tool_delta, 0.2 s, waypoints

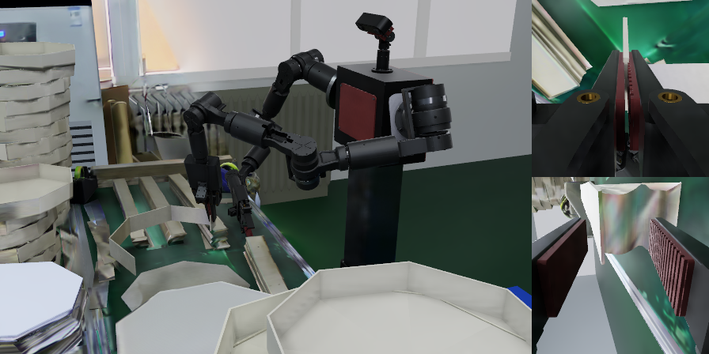R -52 864 1829, 22 21 -95, -5 98 21, 41. L -163 740 1679, 8 94 33, -96 -1 26, 2. Camera 920, 0 34 94, 100 0 0

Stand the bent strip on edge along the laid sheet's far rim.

R500501500500499500501 L503507508497500493498
